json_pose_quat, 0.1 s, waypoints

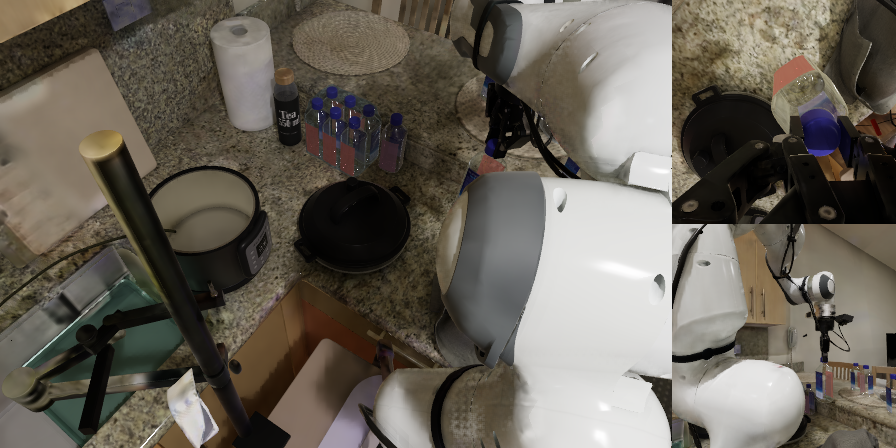R 459 156 378, 0 2 -100, -73 -68 -2, 31. Camera -211 69 934, 52 33 -79, 53 -85 0
{"arm": {"position": [0.459, 0.156, 0.378], "rotation": [0.011, -0.916, 0.400, 0.003], "gripper": 0.031}}

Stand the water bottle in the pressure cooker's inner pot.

{"arm": {"position": [0.415, 0.267, 0.394], "rotation": [-0.001, -0.946, 0.323, -0.001], "gripper": 0.000}}
